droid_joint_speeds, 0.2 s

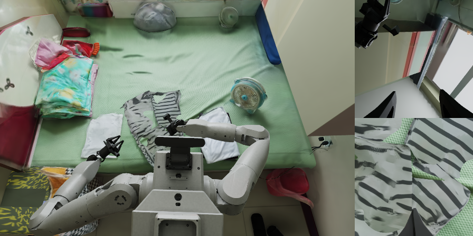R joints -65 -35 95 110 -105 -40 -46, 486 63 132, 32 32 -89, 70 -71 0, 0. L joints -48 61 9 -104 -104 32 -51, 364 379 194, 67 -72 18, 74 63 -24, 49. Camera -122 6 1468, 46 1 -89, 5 -100 1

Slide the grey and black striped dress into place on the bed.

[0.02, -0.25, 0.01, 0.27, 0.02, 0.07, -0.05, 1.00, 0.00, 0.00, 0.00, 0.00, 0.00, 0.00, 0.00, 0.45]
